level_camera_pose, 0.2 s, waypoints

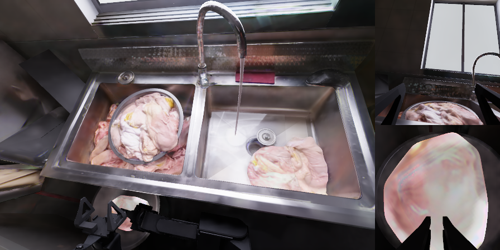R -389 867 11, -71 69 15, 25 5 97, 14. L -373 545 37, 2 -67 75, 99 -10 -12, 99. Camera 630, -14 88 46, 99 16 0
R403717253429569515525505597014 L407636259502433575599490488099

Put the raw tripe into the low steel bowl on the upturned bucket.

R400715254428568517525502597000 L407636259502433575599490488100
